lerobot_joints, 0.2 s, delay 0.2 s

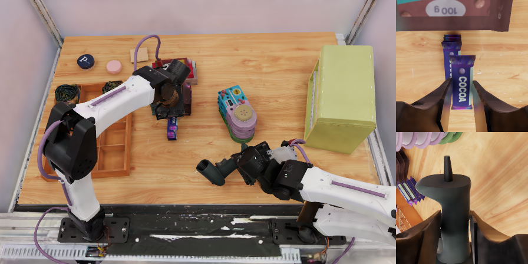R joints 58 56 26 -25 31 108, 186 -114 83, 70 16 -70, -58 -44 -68, 35. L joints -36 105 84 -48 -13 -35, 333 83 102, 41 -3 -91, 1 -100 4, 25. Camera -187 -27 936, 48 3 -88, 1 -100 -3
{"right_j1.pos": 58.4, "right_j2.pos": 55.8, "right_j3.pos": 26.2, "right_j4.pos": -24.9, "right_j5.pos": 31.2, "right_j6.pos": 107.5, "right_grip.pos": 40, "left_j1.pos": -36.1, "left_j2.pos": 105.4, "left_j3.pos": 84.0, "left_j4.pos": -47.6, "left_j5.pos": -12.8, "left_j6.pos": -34.8, "left_grip.pos": 28}

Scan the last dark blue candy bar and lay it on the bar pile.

{"right_j1.pos": 58.4, "right_j2.pos": 55.8, "right_j3.pos": 26.2, "right_j4.pos": -24.9, "right_j5.pos": 31.2, "right_j6.pos": 107.5, "right_grip.pos": 0, "left_j1.pos": -35.2, "left_j2.pos": 106.0, "left_j3.pos": 81.8, "left_j4.pos": -45.7, "left_j5.pos": -14.5, "left_j6.pos": -33.8, "left_grip.pos": 16}
